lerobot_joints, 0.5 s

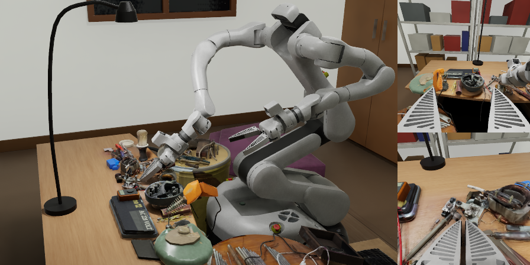R joints 37 1 -144 -83 155 36 -47, 647 -22 22, 70 -10 -70, -15 -99 -1, 7. L joints 128 -3 -8 -164 -6 18 -6, 337 250 232, 93 -2 -37, -1 -100 2, 119. Camera 1014 1693 864, -32 -88 -34, -94 34 0
{"right_j1.pos": 37.2, "right_j2.pos": 1.1, "right_j3.pos": -143.9, "right_j4.pos": -83.1, "right_j5.pos": 155.5, "right_j6.pos": 36.3, "right_j7.pos": -46.8, "right_grip.pos": 6, "left_j1.pos": 127.8, "left_j2.pos": -2.5, "left_j3.pos": -7.6, "left_j4.pos": -163.5, "left_j5.pos": -6.1, "left_j6.pos": 17.6, "left_j7.pos": -5.9, "left_grip.pos": 99}

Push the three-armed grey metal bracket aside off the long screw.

{"right_j1.pos": 36.4, "right_j2.pos": 1.3, "right_j3.pos": -144.0, "right_j4.pos": -82.3, "right_j5.pos": 155.3, "right_j6.pos": 36.4, "right_j7.pos": -46.5, "right_grip.pos": 6, "left_j1.pos": 127.8, "left_j2.pos": -2.5, "left_j3.pos": -7.6, "left_j4.pos": -163.5, "left_j5.pos": -6.1, "left_j6.pos": 17.6, "left_j7.pos": -5.9, "left_grip.pos": 99}
